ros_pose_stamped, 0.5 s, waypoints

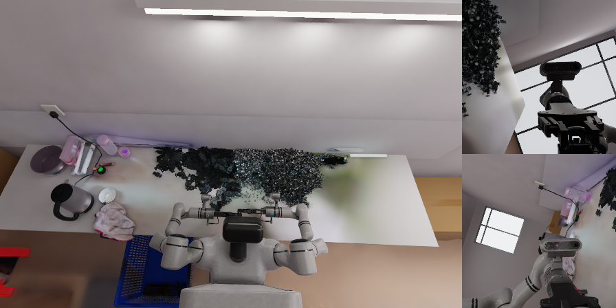R 234 -9 197, 1 100 -1, 33 -1 -95, 28. L 211 -4 189, -2 -100 0, -34 1 94, 28. Camera -90 11 1431, 48 3 -88, 4 -100 -1
right_pose: {position: {x: 0.2337, y: -0.0092, z: 0.1975}, orientation: {x: -0.701, y: -0.116, z: -0.118, w: 0.694}}
right_gripper: {position: 0.0276}
left_pose: {position: {x: 0.2111, y: -0.0040, z: 0.1894}, orientation: {x: 0.695, y: -0.127, z: 0.114, w: 0.698}}
left_gripper: {position: 0.0283}

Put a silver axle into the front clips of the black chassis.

right_pose: {position: {x: 0.2349, y: -0.0205, z: 0.1983}, orientation: {x: -0.701, y: -0.115, z: -0.120, w: 0.694}}
right_gripper: {position: 0.0261}
left_pose: {position: {x: 0.2106, y: -0.0040, z: 0.1889}, orientation: {x: 0.695, y: -0.127, z: 0.114, w: 0.698}}
left_gripper: {position: 0.0000}
